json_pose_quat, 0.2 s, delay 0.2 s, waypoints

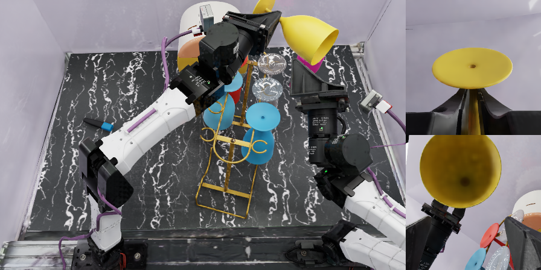R 293 -176 417, 90 -3 44, 39 -42 -82, 91. L 412 -121 458, 88 -48 7, -6 3 100, 11. Camera -173 23 951, 51 2 -86, -1 -100 -3
{"right": {"position": [0.293, -0.176, 0.417], "rotation": [0.450, -0.441, 0.296, -0.718], "gripper": 0.091}, "left": {"position": [0.412, -0.121, 0.458], "rotation": [0.627, 0.588, 0.347, 0.374], "gripper": 0.011}}

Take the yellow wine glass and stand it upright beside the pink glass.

{"right": {"position": [0.329, -0.173, 0.435], "rotation": [0.461, -0.433, 0.297, -0.716]}, "left": {"rotation": [0.626, 0.591, 0.345, 0.374], "gripper": 0.000}}
